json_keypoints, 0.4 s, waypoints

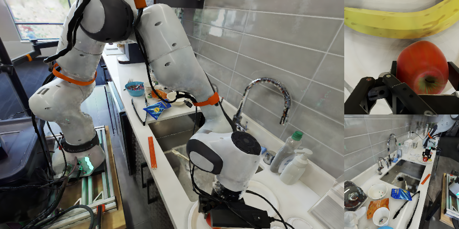R 391 -424 211, 0 -1 -100, -91 41 0, 71. Camera 120 -614 810, 34 75 -56, 92 -38 5
{"arm": {"points": [391.7, -423.1, 331.2, 432.5, -442.2, 211.2, 349.8, -405.4, 211.3]}}

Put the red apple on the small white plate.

{"arm": {"points": [390.8, -424.1, 371.4, 413.8, -434.2, 251.3, 367.4, -413.2, 251.5]}}
